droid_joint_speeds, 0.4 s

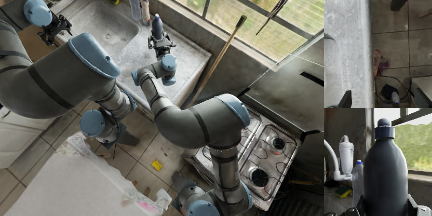R joints -29 -137 -76 -142 -79 179, 602 406 1077, 64 76 8, 77 -64 -1, 59. L joints -11 -84 -110 -74 90 -190, 220 705 1143, 1 2 -100, -100 3 -1, 88. Camera 91 -25 1821, 22 17 -96, 61 -79 0

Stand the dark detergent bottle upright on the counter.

[0.00, -0.07, -0.02, 0.09, 0.00, 0.00, 0.78, 0.00, 0.00, 0.00, 0.00, 0.00, 0.00, 0.00]
